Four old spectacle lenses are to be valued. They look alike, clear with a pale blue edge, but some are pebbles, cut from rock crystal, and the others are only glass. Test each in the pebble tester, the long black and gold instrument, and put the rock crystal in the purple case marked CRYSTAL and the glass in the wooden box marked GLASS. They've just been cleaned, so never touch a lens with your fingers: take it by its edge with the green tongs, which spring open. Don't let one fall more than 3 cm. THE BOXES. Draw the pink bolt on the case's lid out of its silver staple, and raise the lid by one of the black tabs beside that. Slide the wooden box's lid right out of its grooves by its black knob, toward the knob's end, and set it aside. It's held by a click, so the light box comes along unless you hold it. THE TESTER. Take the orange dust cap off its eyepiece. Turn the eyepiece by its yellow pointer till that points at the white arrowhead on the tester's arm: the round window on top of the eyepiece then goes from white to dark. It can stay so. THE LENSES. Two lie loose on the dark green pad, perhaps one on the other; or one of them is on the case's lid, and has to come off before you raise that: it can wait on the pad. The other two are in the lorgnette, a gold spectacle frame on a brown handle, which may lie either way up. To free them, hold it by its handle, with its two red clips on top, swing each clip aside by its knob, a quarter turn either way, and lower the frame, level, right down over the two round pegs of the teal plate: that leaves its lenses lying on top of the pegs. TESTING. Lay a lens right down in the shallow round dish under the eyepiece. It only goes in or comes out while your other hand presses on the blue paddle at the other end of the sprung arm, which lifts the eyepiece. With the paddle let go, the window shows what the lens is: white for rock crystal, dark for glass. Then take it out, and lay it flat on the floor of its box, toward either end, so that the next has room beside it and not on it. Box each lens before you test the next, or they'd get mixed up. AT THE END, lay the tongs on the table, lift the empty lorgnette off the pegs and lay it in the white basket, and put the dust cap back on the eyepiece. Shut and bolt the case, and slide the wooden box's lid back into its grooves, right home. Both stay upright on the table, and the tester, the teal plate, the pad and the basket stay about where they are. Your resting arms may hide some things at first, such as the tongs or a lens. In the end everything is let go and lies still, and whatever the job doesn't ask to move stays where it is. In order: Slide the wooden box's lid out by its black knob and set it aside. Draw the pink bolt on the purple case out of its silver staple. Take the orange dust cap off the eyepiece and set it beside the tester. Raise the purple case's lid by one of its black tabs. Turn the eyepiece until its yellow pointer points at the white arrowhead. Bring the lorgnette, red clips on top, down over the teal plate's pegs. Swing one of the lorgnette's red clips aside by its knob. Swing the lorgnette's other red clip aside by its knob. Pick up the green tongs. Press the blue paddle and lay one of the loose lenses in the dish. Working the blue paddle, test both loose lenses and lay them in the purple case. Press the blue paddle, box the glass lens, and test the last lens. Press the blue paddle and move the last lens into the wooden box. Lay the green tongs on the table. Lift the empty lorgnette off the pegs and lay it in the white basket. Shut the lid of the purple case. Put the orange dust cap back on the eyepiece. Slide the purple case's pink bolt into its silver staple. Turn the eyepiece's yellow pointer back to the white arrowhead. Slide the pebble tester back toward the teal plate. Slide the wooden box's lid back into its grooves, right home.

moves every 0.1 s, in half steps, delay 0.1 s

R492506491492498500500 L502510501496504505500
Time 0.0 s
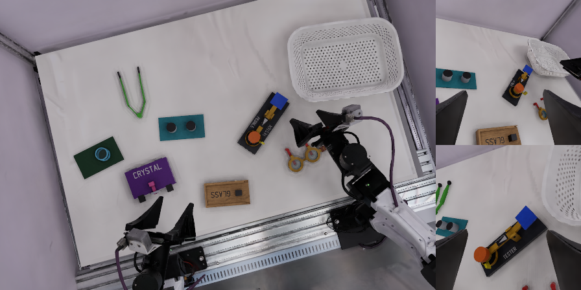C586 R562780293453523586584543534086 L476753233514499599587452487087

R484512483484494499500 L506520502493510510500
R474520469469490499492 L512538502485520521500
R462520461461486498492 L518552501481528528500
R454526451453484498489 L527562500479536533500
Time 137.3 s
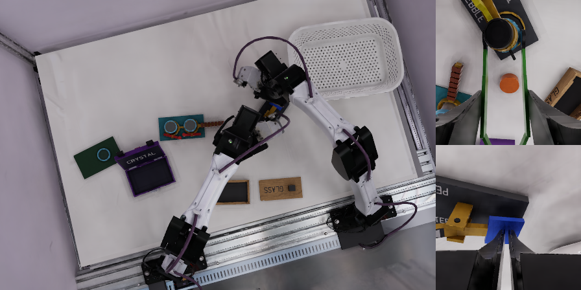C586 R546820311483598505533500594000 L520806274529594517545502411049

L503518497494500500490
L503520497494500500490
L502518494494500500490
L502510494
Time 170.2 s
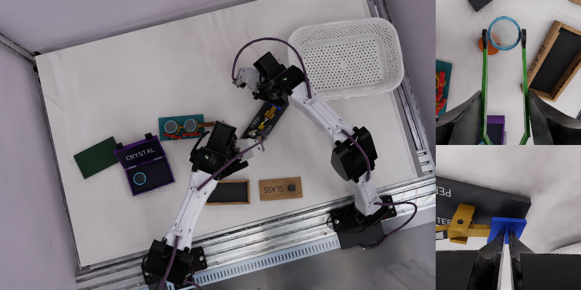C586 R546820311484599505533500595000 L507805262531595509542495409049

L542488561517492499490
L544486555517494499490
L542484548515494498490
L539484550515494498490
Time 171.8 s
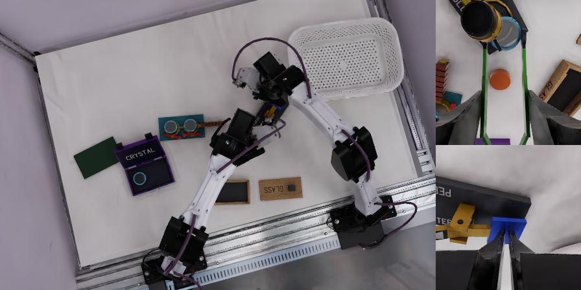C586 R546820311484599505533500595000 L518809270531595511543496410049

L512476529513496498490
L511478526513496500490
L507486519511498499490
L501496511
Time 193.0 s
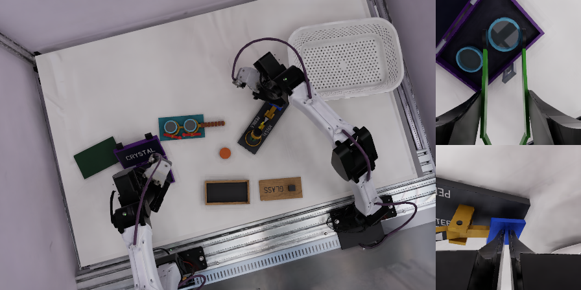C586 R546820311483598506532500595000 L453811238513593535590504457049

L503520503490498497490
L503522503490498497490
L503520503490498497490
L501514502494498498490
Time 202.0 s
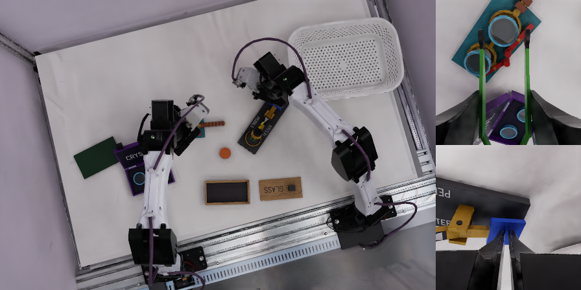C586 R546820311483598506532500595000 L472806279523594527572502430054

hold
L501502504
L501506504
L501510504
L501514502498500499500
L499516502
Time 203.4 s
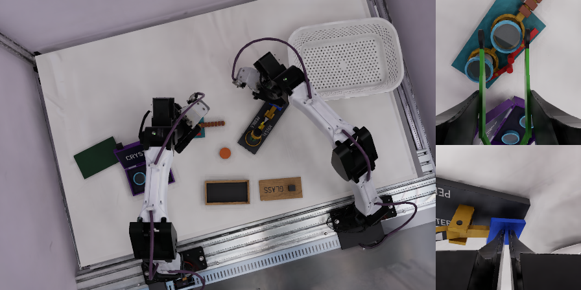C586 R546820311483598506532500595000 L472809281523594526572501430054

L500506494
L500506494
L500506494
L500504494
L502506494
L502504494
L502504494
L502504494
L504504495
L503502497
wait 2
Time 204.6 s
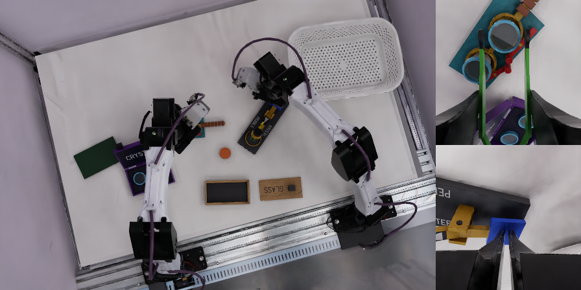C586 R546820311483598506532500595000 L473809280524594525572500430054

hold
L500500500498500501490
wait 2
L498498499499500502490
L498498499499500502490
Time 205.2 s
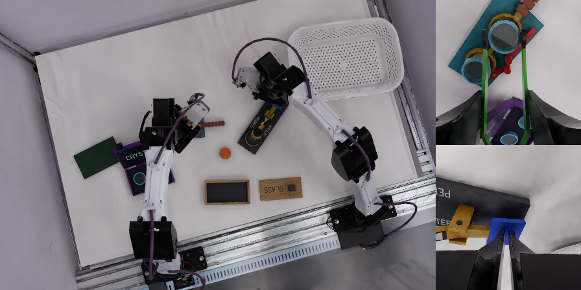C586 R546820311483598506532500595000 L473810280524594524572500430050

L498496499499500502491
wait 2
L497484503504500501490
L496470505508500500490
L496468505510500501490
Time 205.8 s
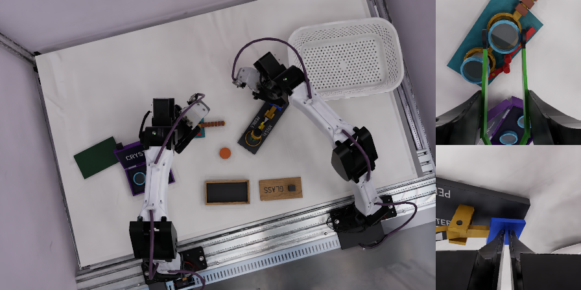C586 R546820311483598506532500595000 L473810280524594524572500430049

L496464505512500502490
L517454499510504501490
L534442492510510501490
L558434480510516501490
L580430472511520499490
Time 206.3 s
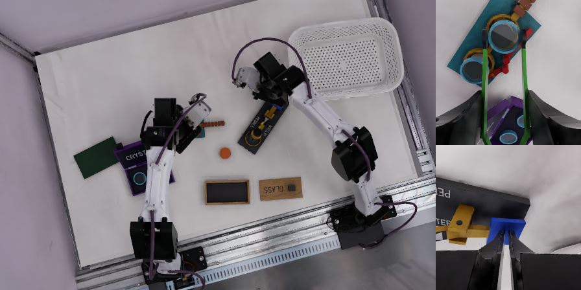C586 R546820311483598506532500595000 L476808279524594522569499428049

L575436473511520499490
L573448472509518497490
L574460470507518498490
L570468471507518498490
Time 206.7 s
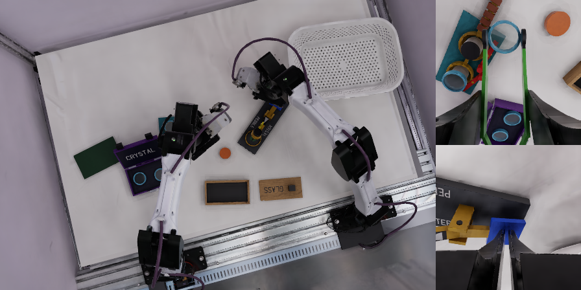C586 R546820311483598506532500595000 L487803275527594520560500420049

L579476468507520496490
L579484466507520496490
L568490469506516495490
L568500477506512495490
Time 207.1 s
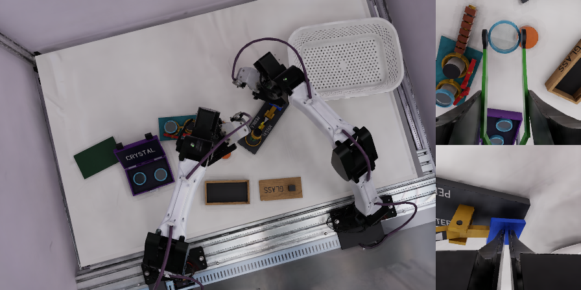C586 R546820311483598506532500595000 L501802270529594516548500413049

L566506489506510494490
L565508505506504494490
L562512515506500495490
L546512520504498495490
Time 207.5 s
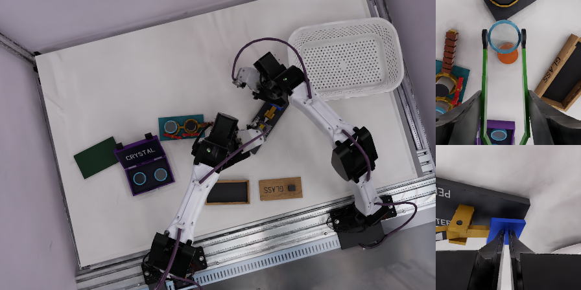C586 R546820311483598506532500595000 L509803268531594515543500410049

L542510527506496495490
L536498532510496495490
L538492534510496495490
L536492532509496497490
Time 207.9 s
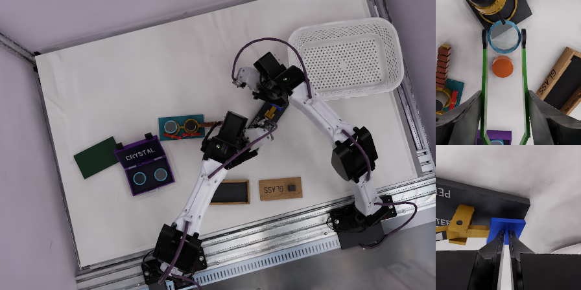C586 R546820311483598506532500595000 L513806269531594513543498410049

L527494527509496497490
L523496522509496499490
L521496521509496499490
L524496524509496499490
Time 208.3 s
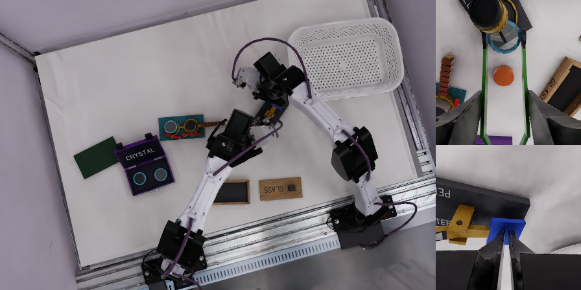C586 R546820311483598506532500595000 L517807270531594513543499410049

L525496527509496497490
L522494525509496497490
L516492522509496497490
L514490521509496497490
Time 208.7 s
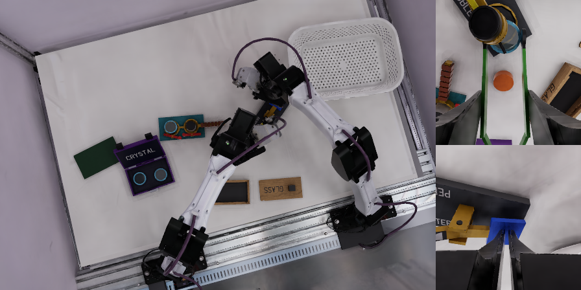C586 R546820311483598506532500595000 L519808271531594513544498410049

L513490519509496497490
L513490519509498497490
L511490518509498497490
L511490518509498499490
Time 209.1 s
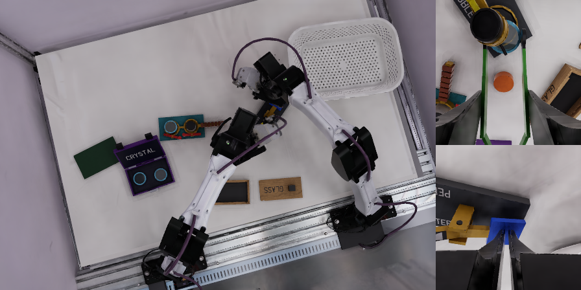C586 R546820311483598506532500595000 L519808272531594514544499410049

L510490516507498498490
L507492512505498497490
L502498507
hold
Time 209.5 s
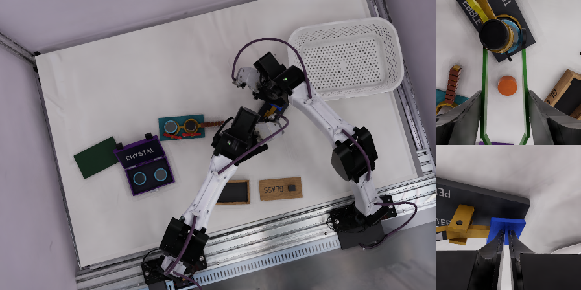C586 R546820311483598506532500595000 L521806274532593517545501410049

hold
L497502497
L497502497
L497504497
L497502497
L497502497
L499502498
L499504496
L499502496
L499502496
L499502498
L499502496
L499502498
L499502498
L499502498
L497504497
L492506498497500503490
L492512498
L494518498
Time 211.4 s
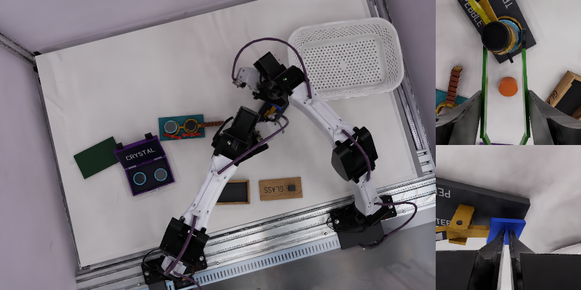C586 R546820311483598506532500595000 L520806274532593517545501411049

L496520501495500503490
L496522501494500505490
L496520501
L496510501
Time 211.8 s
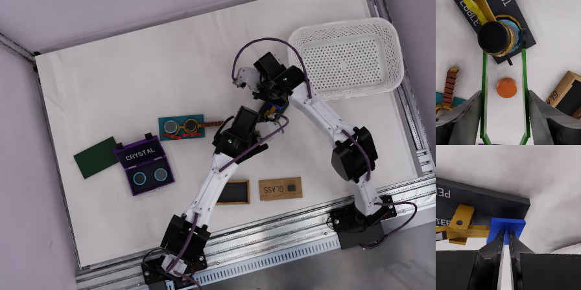C586 R546820311483598506532500595000 L520809274531594515545500411049

L495500503
L496498501
L496498501
L496498501
L496498501
L496498501
L496498501
L498498501
L498498501
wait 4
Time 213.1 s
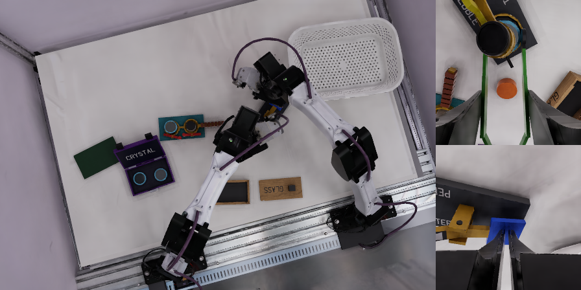C586 R546820311483598506532500595000 L520810274530594515545499411049

hold
hold
hold
hold
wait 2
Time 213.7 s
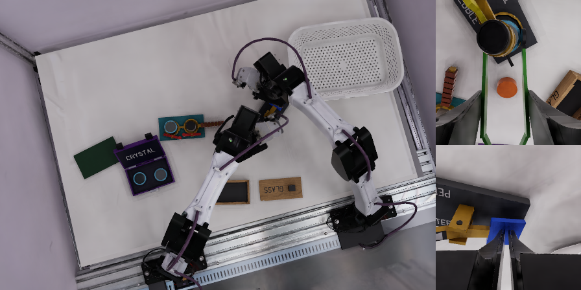C586 R546820311483598506532500595000 L520810274530594514545499411049

L501500502
L503500505502500499490
L503500503
L505500506
L505502506
L505500506
L505500506
L505500506
L505500504
L503500505
L503500503
L503502503
